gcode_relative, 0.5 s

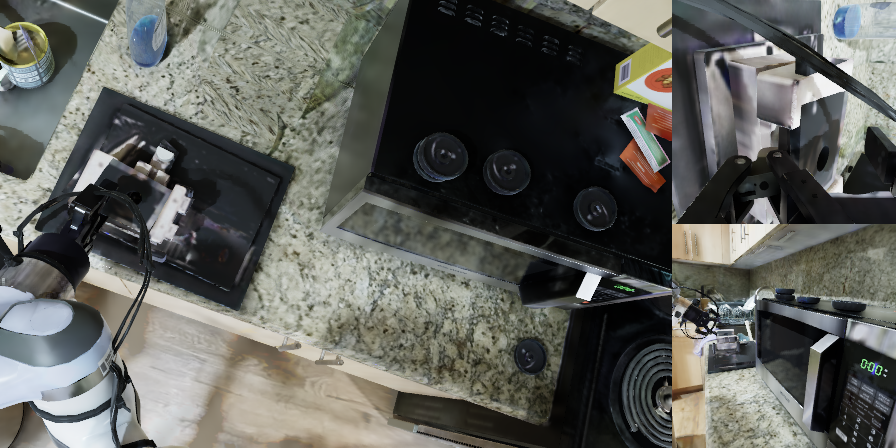R 680 310 114, 74 -35 -57, 51 -26 82, 57. Camera 452 208 1006, 21 -25 -95, -5 -97 24

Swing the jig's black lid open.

G91 G1 X-1.0 Y0.2 Z-0.6 A-0.2 B-0.1 C-0.2 S56.8
